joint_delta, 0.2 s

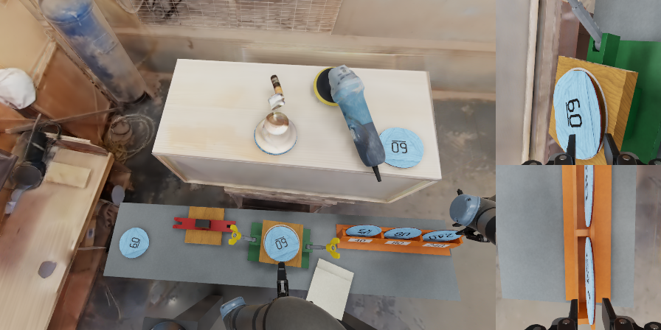R joints -105 -116 -119 -46 87 -105, 400 -592 848, -20 0 -98, 98 -1 -20, 26. L joints -153 -150 -143 55 137 -326, 237 0 823, 82 0 -58, -57 -12 -81, 30. Camera 252 84 1770, 35 5 -94, 6 -100 -3

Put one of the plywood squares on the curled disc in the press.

R500500500500500500499 L497518492487502496501
